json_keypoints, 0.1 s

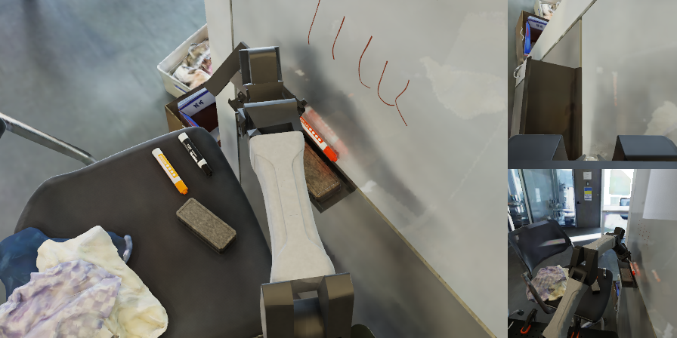R 510 -338 174, 52 -53 -67, -2 -79 61, 11. Camera 150 1 829, 40 -28 -87, -57 -82 0
{"arm": {"points": [447.7, -274.6, 254.7, 510.5, -325.8, 164.9, 509.8, -350.2, 183.5]}}

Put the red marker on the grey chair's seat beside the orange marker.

{"arm": {"points": [445.3, -265.4, 276.0, 512.2, -321.2, 192.9, 511.3, -336.9, 205.2]}}
